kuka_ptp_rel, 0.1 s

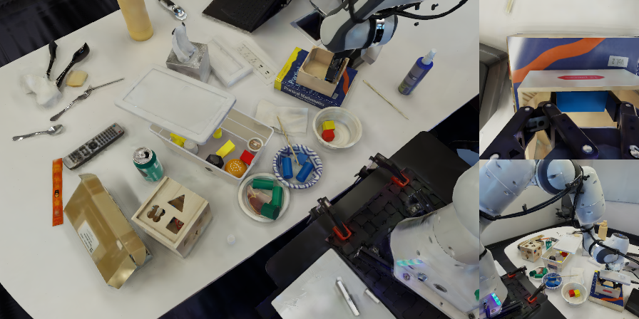R joints -32 50 1 -107 -3 157 -52, 522 -309 75, 0 0 -100, -38 93 0, 60. Camera 151 400 896, 35 -28 -89, -63 -78 0

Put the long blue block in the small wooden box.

GRIP(19.4)
